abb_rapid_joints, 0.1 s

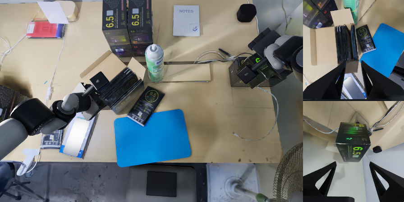R joints -70 42 -75 -74 -43 0 -64, 580 -307 247, 35 -43 -83, 78 63 1, 90. L joints -41 73 -56 -114 46 33 -17, 437 232 175, 38 -35 -86, -74 -67 -6, 40. Camera 267 35 750, 29 5 -96, 6 -100 -4
T_ROB_R: MoveAbsJ [-70.2,42.0,-74.6,-74.3,-42.6,0.4,-63.7], vmax, fine, tool0;
T_ROB_R: g_MoveTo 90.0;
T_ROB_L: MoveAbsJ [-40.8,72.8,-56.0,-114.0,46.0,33.1,-16.7], vmax, fine, tool0;
T_ROB_L: g_MoveTo 39.7;

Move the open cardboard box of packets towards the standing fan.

T_ROB_R: g_MoveTo 89.9;
T_ROB_L: MoveAbsJ [-37.6,69.0,-54.4,-112.4,53.2,32.4,-8.9], vmax, fine, tool0;
T_ROB_L: g_MoveTo 37.8;
